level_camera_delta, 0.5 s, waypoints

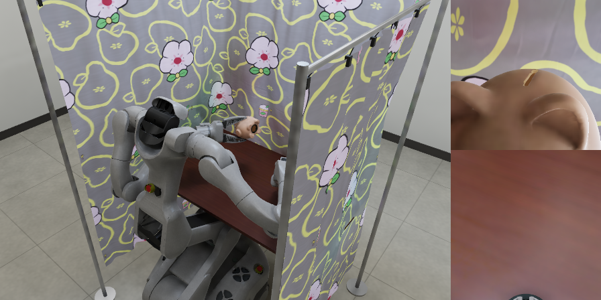R 281 1216 1470, 14 75 65, 98 0 -21, 1. L 89 961 1584, 95 8 30, 0 -97 24, 102. Camera 1236, 0 56 83, 100 0 0

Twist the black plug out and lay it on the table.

R499497500500500500515 L500500500500500500460
